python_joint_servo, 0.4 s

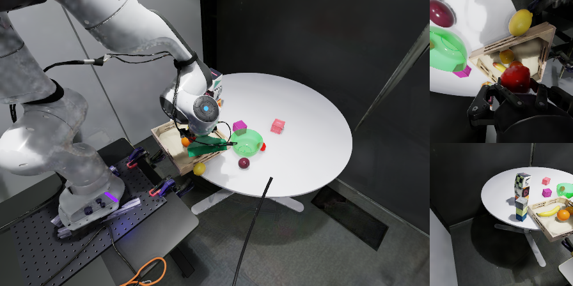R joints -44 3 23 -153 61 142 -135, 402 -60 152, 25 50 -83, -88 48 3, 77. Camera 55 -542 758, 46 48 -75, 73 -69 0
arm.servo_j([-0.776, 0.057, 0.402, -2.670, 1.060, 2.481, -2.357])
arm.gripper.move(0.077)

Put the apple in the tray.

arm.servo_j([-0.679, -0.035, 0.500, -2.766, 1.266, 2.556, -2.363])
arm.gripper.move(0.037)
